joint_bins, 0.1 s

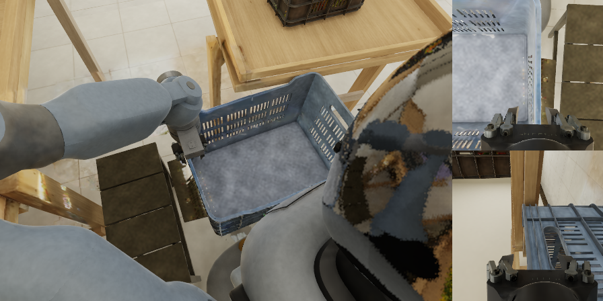R joints -59 -2 -61 83 156 -10 -87, 262 -495 300, 91 41 -10, -11 -1 -99, 72. L joints 117 70 -75 -108 -2 -24 49, 392 65 334, 2 0 -100, 18 98 1, 44. Camera 69 142 1042, 38 -23 -90, -51 -86 0

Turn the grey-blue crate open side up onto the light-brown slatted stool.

162 128 93 126 125 127 127 180 125 128 127 128 127 127 129 112
